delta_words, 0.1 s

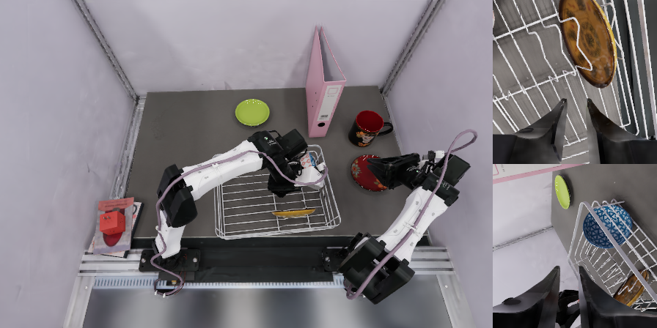R 356 718 392, -30 50 81, 17 86 -47, 21. L 91 792 335, 43 88 -19, -25 -9 -96, 22. Camera 964, -3 88 48, 100 3 0

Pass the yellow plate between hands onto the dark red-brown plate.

R open 1 L right 1 down 4 near 41 tipnear 9 ccw 3 tipleft 4 close 1
